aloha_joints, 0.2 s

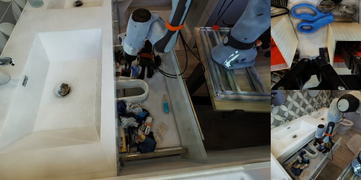R joints 6 37 -4 -131 -31 181 41, 545 55 -180, 21 -3 -98, 10 100 -1, 35. Camera 473 512 435, 2 -45 -89, -100 -5 0
[0.107, 0.649, -0.075, -2.280, -0.549, 3.155, 0.717, 0.41]

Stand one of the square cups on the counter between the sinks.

[0.106, 0.668, -0.074, -2.268, -0.548, 3.161, 0.718, 0.41]
